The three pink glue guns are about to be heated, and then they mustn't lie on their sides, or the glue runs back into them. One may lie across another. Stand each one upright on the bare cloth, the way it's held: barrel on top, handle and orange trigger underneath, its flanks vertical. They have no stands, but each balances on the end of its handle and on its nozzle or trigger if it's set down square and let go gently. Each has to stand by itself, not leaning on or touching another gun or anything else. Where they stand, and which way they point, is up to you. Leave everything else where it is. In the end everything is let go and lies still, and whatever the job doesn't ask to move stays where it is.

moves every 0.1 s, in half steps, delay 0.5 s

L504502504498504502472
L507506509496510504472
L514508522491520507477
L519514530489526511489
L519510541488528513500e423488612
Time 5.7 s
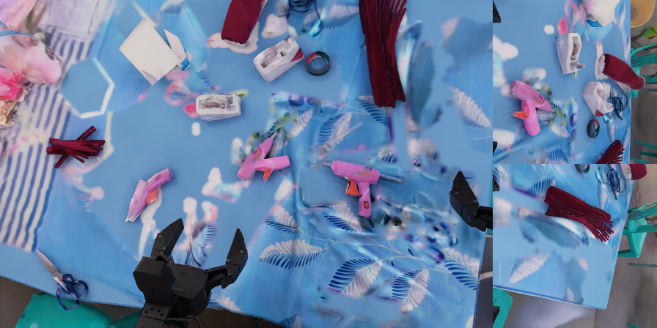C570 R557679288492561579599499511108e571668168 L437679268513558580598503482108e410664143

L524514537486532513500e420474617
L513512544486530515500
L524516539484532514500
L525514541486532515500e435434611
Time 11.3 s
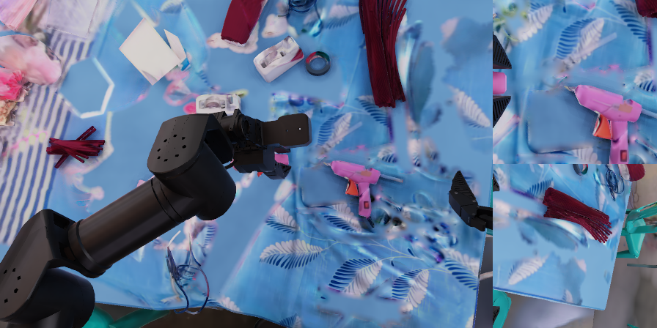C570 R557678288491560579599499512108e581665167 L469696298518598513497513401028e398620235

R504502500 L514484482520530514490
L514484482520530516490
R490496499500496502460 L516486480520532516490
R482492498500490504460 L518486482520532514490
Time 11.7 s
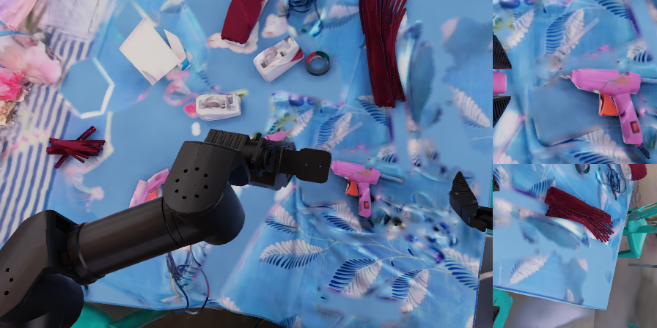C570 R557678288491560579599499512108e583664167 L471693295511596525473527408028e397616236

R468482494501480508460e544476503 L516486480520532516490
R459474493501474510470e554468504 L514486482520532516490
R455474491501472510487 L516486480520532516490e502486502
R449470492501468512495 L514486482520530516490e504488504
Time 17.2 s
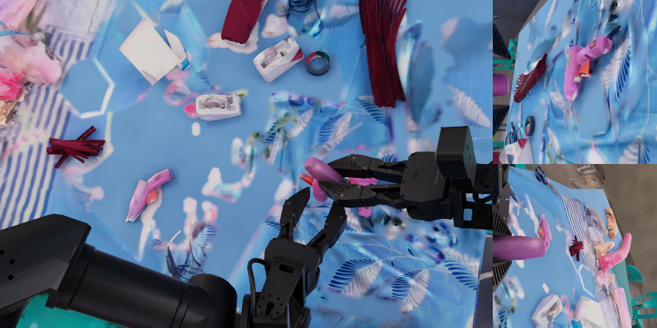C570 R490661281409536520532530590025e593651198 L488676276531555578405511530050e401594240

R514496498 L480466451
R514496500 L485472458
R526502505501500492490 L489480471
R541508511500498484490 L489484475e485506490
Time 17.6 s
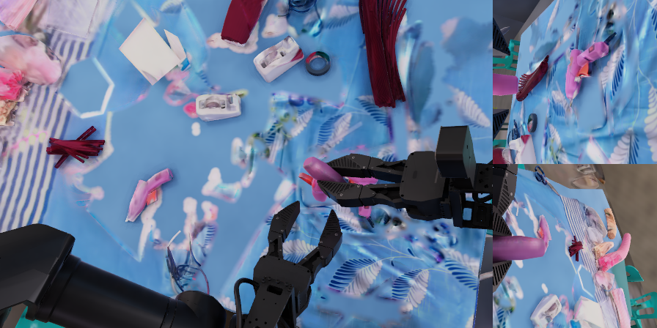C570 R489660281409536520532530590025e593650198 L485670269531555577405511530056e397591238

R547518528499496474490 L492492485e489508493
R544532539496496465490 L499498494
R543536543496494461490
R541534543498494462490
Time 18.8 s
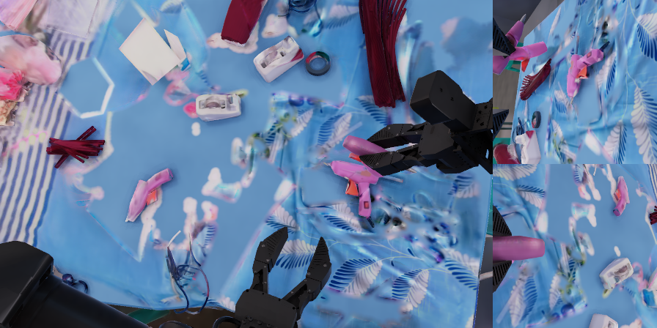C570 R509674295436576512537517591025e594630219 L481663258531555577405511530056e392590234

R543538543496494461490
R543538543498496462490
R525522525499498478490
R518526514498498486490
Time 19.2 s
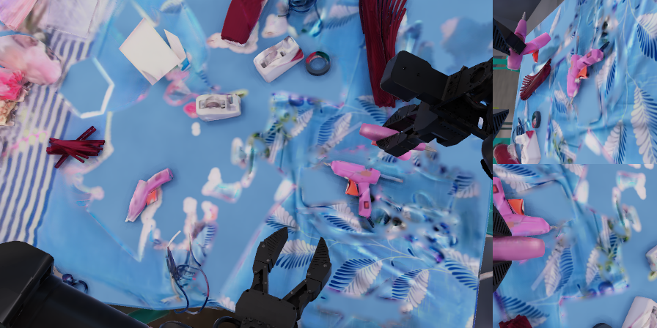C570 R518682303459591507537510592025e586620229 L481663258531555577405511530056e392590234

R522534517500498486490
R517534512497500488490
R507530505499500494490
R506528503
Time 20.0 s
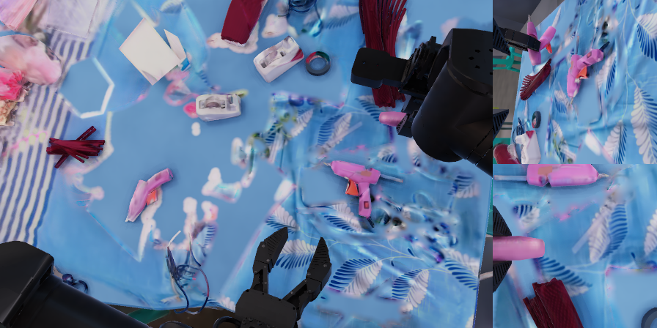C570 R529696314491600503534500594025e568613238 L481663258531555577405511530056e392590234

R502514500
R502516500
R502512502
R502510502
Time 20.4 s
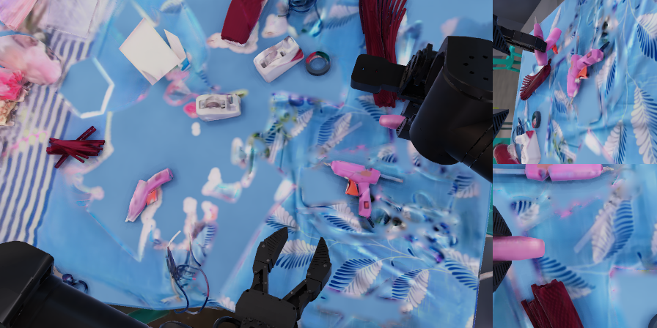C570 R529700314491600503533500594025e567615238 L481663258531555577405511530056e392590234

R502506500
hold
hold
hold
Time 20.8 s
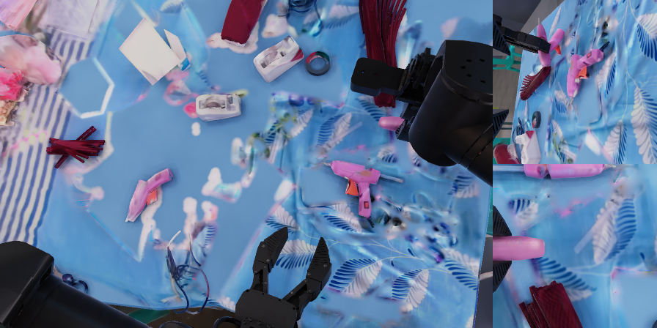C570 R529703314491600503533500594025e566616238 L481663258531555577405511530056e392590234

R502502500500502498514
R502502500500502498505
hold
hold
hold
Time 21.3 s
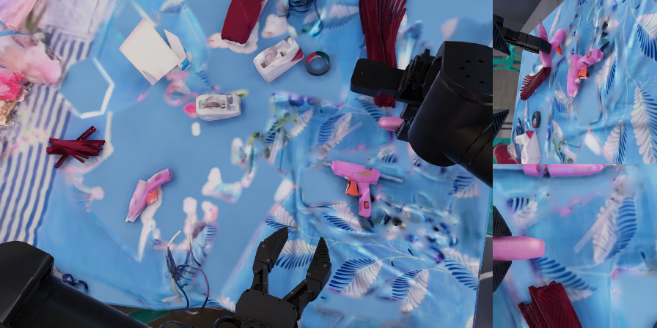C570 R529703314491600503533500594025e566617238 L481663258531555577405511530056e392590234

hold
R500496500498500500529
R500492500500500500529
R500470502500498500521
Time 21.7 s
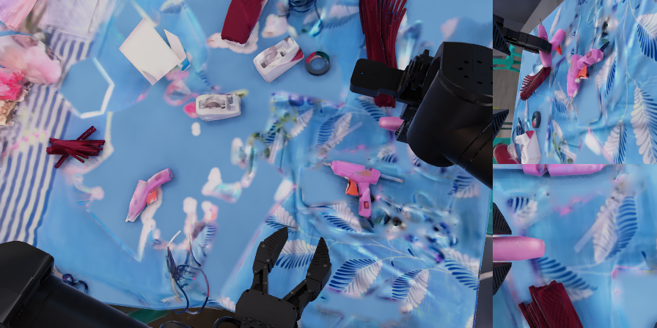C570 R529704314492600503534500594030e566617238 L481663258531555577405511530056e392590234

R502450500500498500508
R506420503
R504404500
R504390504
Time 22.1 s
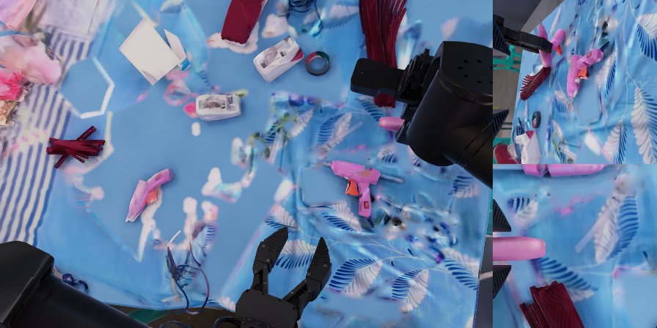C570 R529704314492600503534500594043e566616238 L481663258531555577405511530056e392590234

R504388504
R504414504
R504440502
R502474498
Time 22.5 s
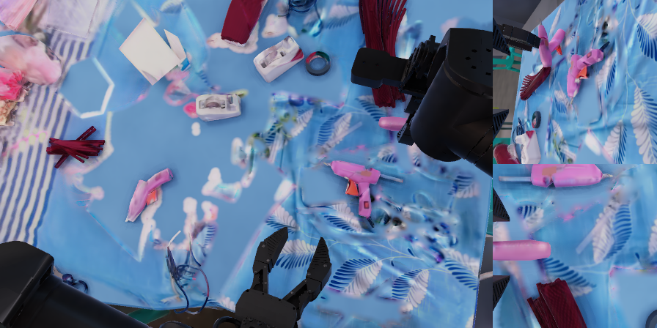C570 R530692313492600502534501594058e568611239 L481663258531555577405511530056e392590234

R502490500
hold
hold
hold
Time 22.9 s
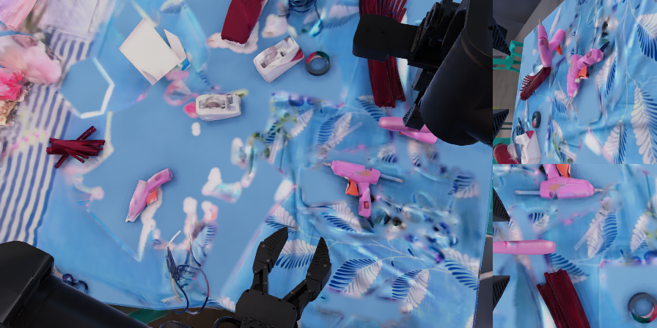C570 R530673314492600503533500594058e571601240 L481663258531555577405511530056e392590234

L505508505496498504524
L511514507489498505524
L524526517479496506518
L533536524473494507507
L543536531471494507500
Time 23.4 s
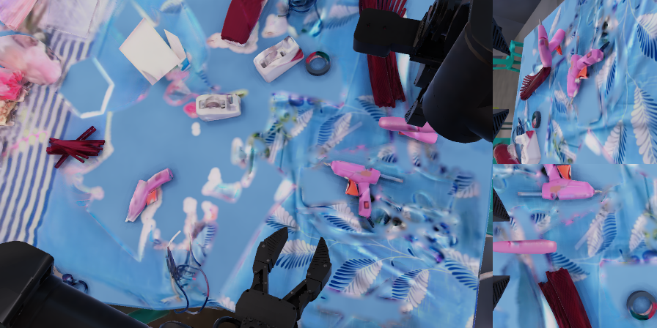C570 R530671314492600503533500594058e571600240 L481663258531555577405511530056e392590234

L544540533467494508500
L546538536467494508500
L544538535469492508500
L544542535467492508500e552522524
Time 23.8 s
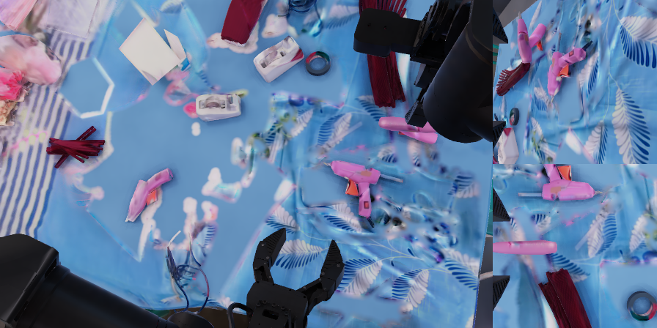C570 R530671314492600503533500594058e571600240 L483669259525567570404510525079e397587237

L542546533465492508500e558528523
L540544533467492506500
L535540530473492507500
L523528525481494506500
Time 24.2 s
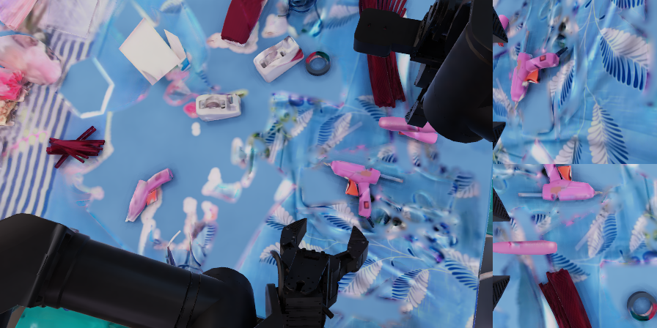C570 R530671314492600503533500594058e571600240 L491679264517585550402509518079e407586242

L520524518483496504500
L518522516483496504500
L515520514485496504500
L511514513490496503500e522536503
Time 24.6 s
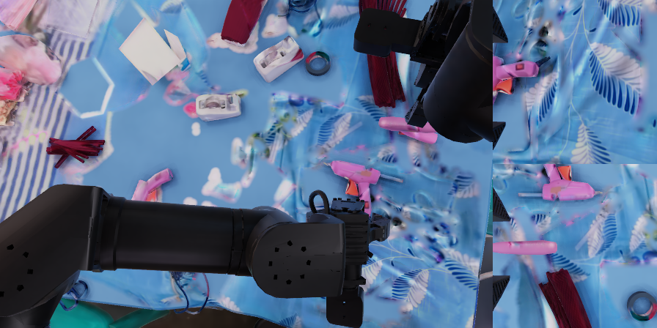C570 R530671314492600503533500594058e571600240 L500689268509596528401506512079e419590246

L509512511492496501500e514536502
L510512503492496501500
L509510505494498501500
L509510505492498501500
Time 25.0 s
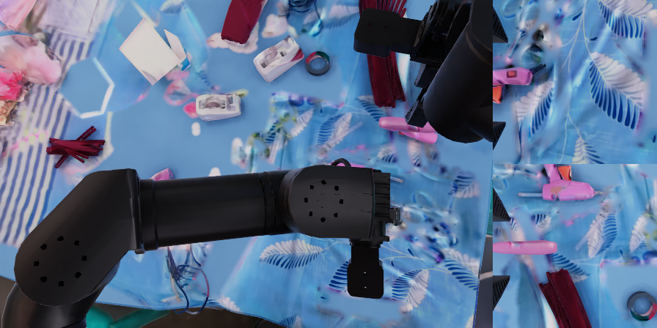C570 R530671314492600503533500594058e571600240 L504694271505599515400504509079e428595248

L507510507492498501500
L505506507e510528499
L502502504e500524498
hold
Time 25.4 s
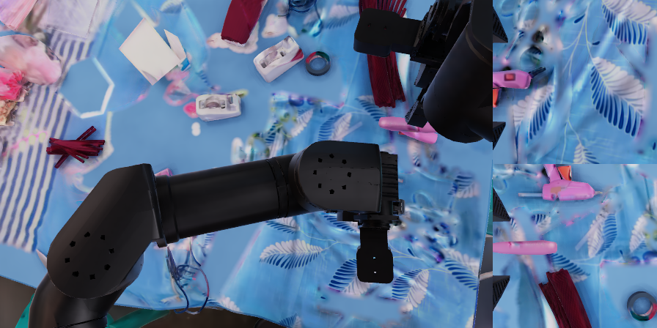C570 R530671314492600503533500594058e571600240 L506697273503600509400502506079e432600248

hold
hold
hold
hold
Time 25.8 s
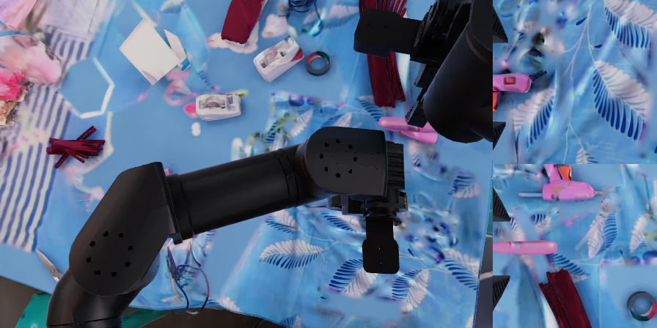C570 R530671314492600503533500594058e571600240 L507698274502600505400501506079e436603248

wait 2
L500512502500500502477
L500522504500498502477
L502542502500500502482
L502556504502500502493
L500556500e511550493
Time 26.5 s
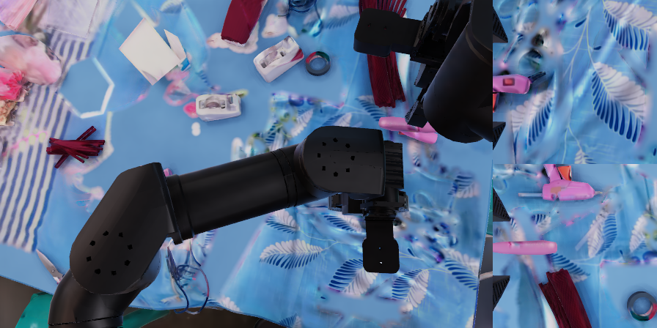C570 R530671314492600503533500594058e571600240 L507698274502600505400502506079e435605248

L498550500e507550491
L505536495
L504520496
L504508498500500500460
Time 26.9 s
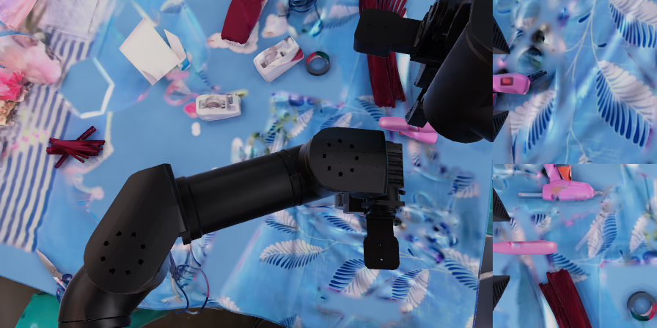C570 R530671314492600503533500594058e571600240 L507704275501600506400501505058e437608248

L500504498500500500460
L500502498500500500467
L500502498500500500484
L500502498498500500488
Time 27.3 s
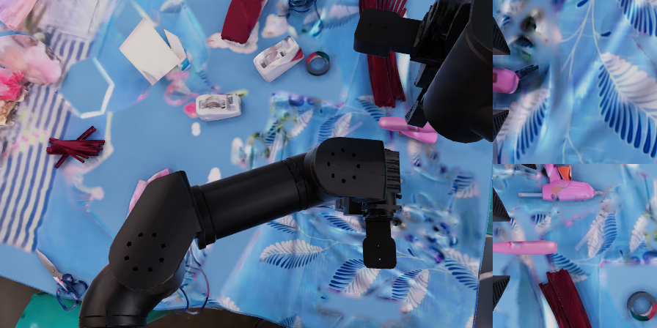C570 R530671314492600503533500594058e571600240 L507713275501600506400500505057e439615247

L500502498498500500488
L500502500500500500488
R496498498498504504500 L500488500
R493496493497508508500 L500474498
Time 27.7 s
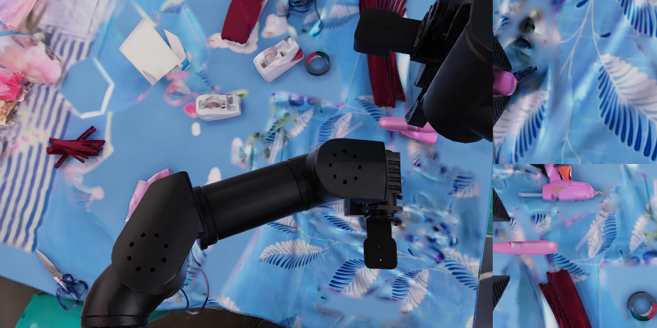C570 R530671314492600503533500594058e571600240 L507713275501600506400500505027e439615246

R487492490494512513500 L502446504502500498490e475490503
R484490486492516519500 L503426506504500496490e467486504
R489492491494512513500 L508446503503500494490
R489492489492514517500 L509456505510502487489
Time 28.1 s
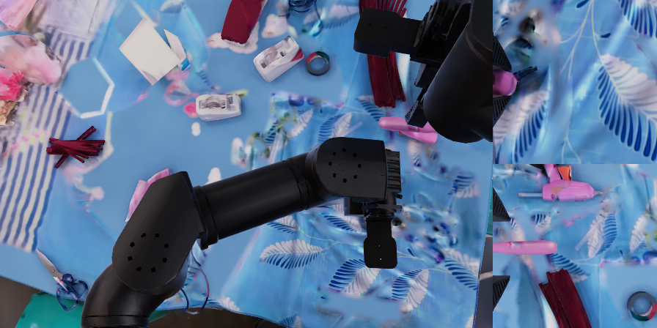C570 R530671314492600502534500594058e571600240 L507713275501600505400500505027e439615246

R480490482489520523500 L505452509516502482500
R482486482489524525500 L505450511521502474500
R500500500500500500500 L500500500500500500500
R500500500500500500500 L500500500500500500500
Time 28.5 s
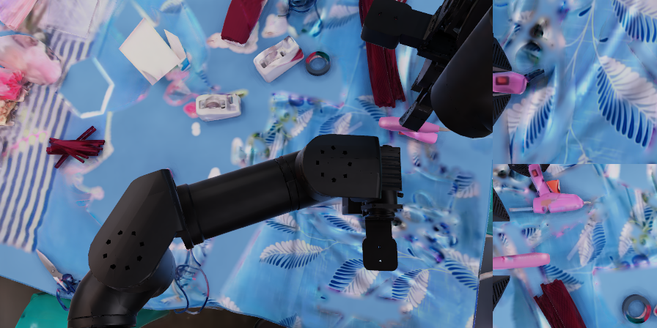C570 R528669311483598499541508591058e572600239 L507704275501600507400501505021e434613247

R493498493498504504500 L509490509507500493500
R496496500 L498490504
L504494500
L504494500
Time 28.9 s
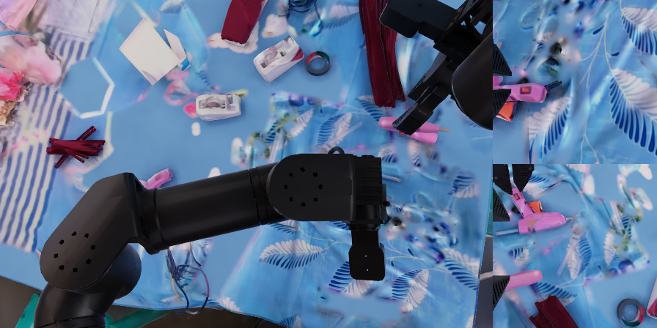C570 R525668308470595496549519585058e574602238 L507697277512598516401511506014e424610247

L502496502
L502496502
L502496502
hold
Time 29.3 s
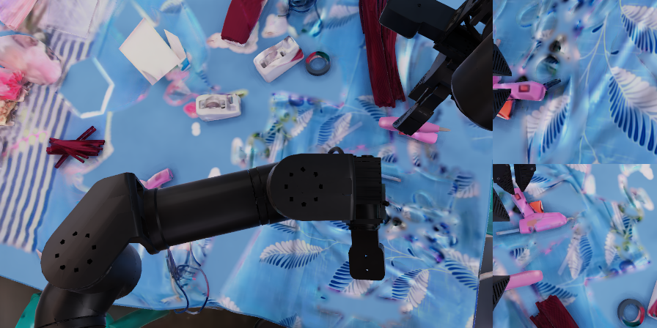C570 R525667307470595495550520584058e574602238 L507697277513598518401512506014e424610247

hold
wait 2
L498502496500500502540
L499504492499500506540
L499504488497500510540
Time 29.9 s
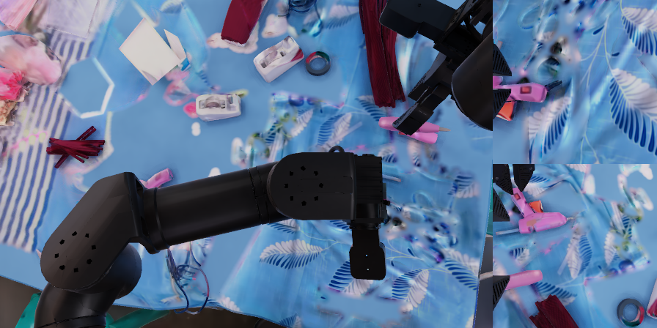C570 R525667308470595496550520584058e574602238 L508696278513598518401512506014e424610247

L498506486495498511539
L495506489497498510528
L497506492497500508516
L497506492497500508506
L496504496
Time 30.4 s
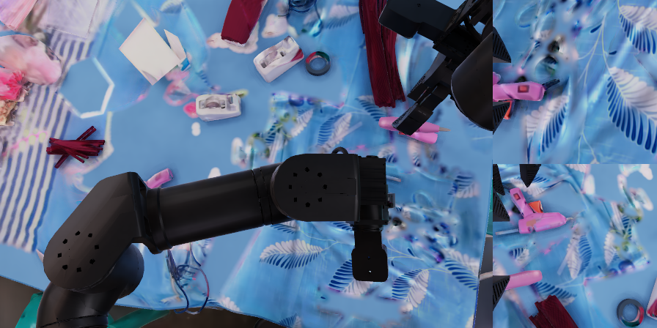C570 R525667308470595496550520584058e574602238 L508696276510598517401509506047e425610247

hold
hold
hold
hold
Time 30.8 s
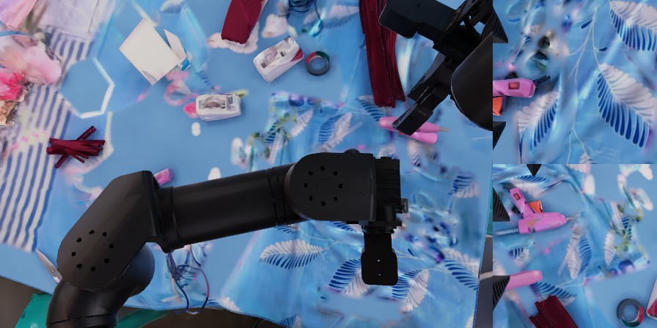C570 R525667308470595496550520584058e574602238 L507697274504599514400503505079e429610247

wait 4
L500510502500500500476
L500522504500498500476
L502542504500500500482
L502554504500500500493
L500556504
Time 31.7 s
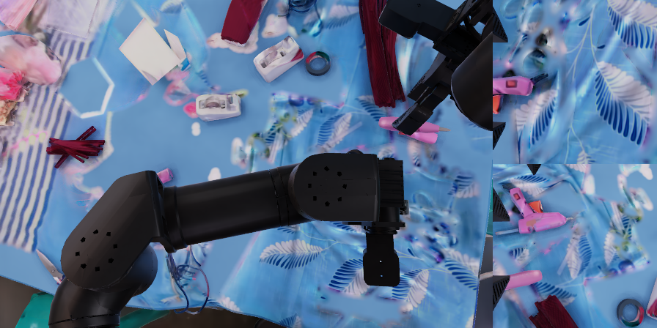C570 R525667308470595496550520584058e574602238 L507697274502599514400502505080e430610247

L500552502
L500536500e507532493
L500522500e503528492
L504510498498500498460
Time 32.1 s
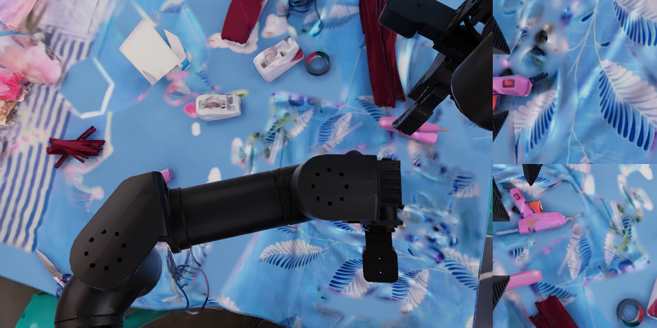C570 R525667308470595496550520584058e574602238 L507703275503599514400502504057e431612247

L504502498500500500460
L504500498500500500467
L504500498500500500485
L502500500500500500488
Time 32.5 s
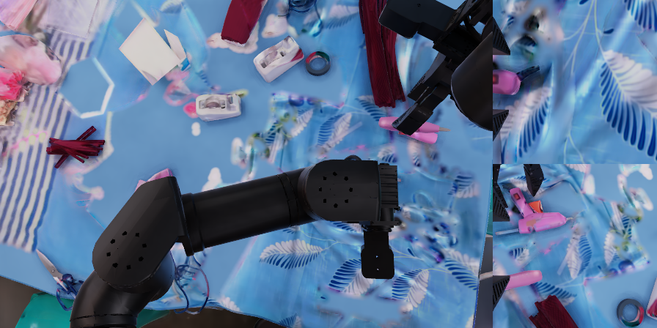C570 R525667308470595496550520584058e574602238 L506712276502599514400501504057e433618246

L502500500500502498488
L502500498500502498488
L500486498
L500472500
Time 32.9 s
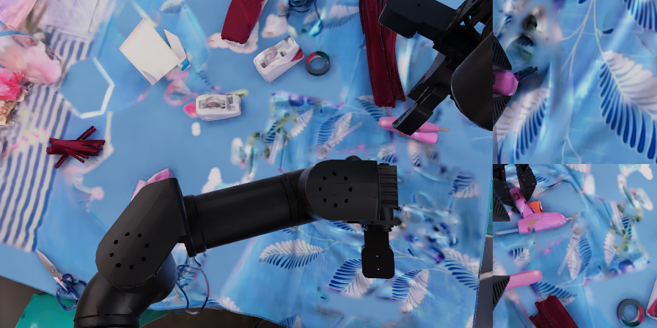C570 R525667308470595496550520584058e574602238 L506713276502599514400501504026e433619246

R498498498498502504500 L502446504502498498490
R495496493493504505500e500486502 L502430504504498496490
R495496493493502505500e500484502 L504444504
R491488493491506509500 L504448504511498489490
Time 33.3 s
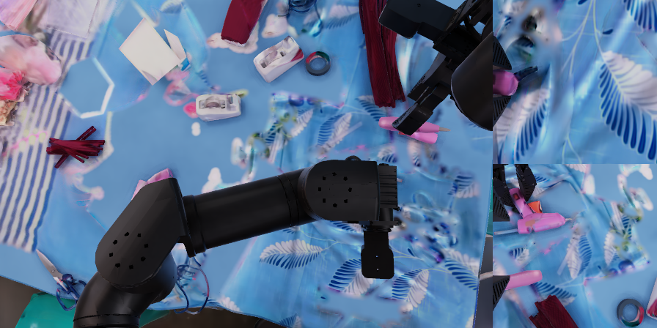C570 R525667308470595496550520584058e574602238 L507712275502599514400502505026e433619246

R480482482484510516500 L502440502518496482490
R473478477479512522500 L502434498521496476490e423502487
R471476476479512524500 L504438496523496473490e424510481
R471476476479512526500 L503446492524494471490
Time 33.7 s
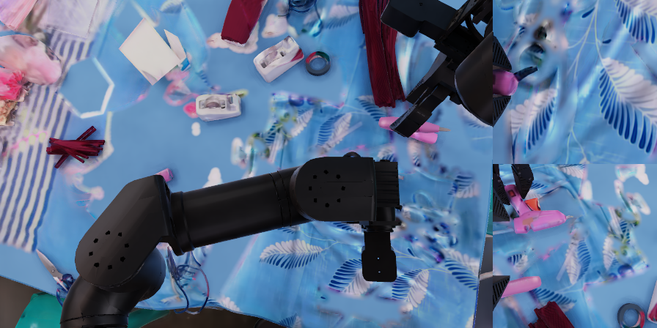C570 R524667307467594493551524583058e574601239 L507703275503599515400502504026e429615246

R471476474477512525500 L503444492526496471490
R473478477477512524500e496494502 L503446490523496473490
R474480481482512520500e498492502 L503454492519496476490
R489486491489508511500 L503466492514498484490
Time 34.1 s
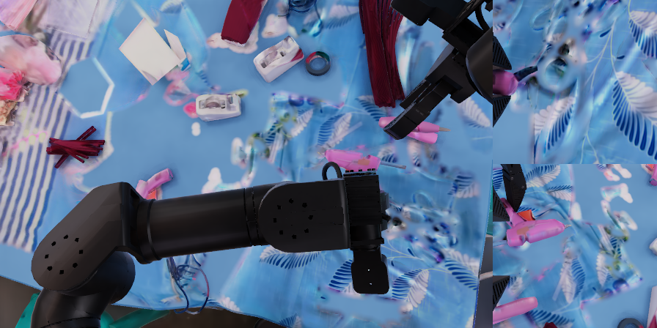C570 R520664303455588485552539576058e573600239 L507691277515595529401515501026e418614245

R491488491489506511500 L501472494512498487490
R489488489489506511500 L502474496512498487490
R489490491491506509500 L500478498509498489490
R489492493493504507500 L500484496507498491490
